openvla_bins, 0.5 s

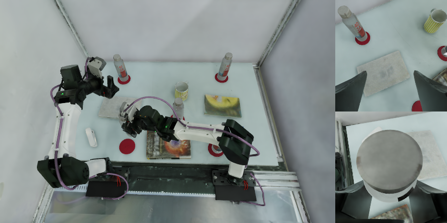R -186 57 846, -88 -9 47, 31 -85 42, 58. L -270 -125 845, 45 -44 78, 87 42 -27, 87. Camera 950, -3 -50 -86

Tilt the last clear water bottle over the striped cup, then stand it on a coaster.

107 162 138 122 126 125 87 128 128 128 128 128 128 255
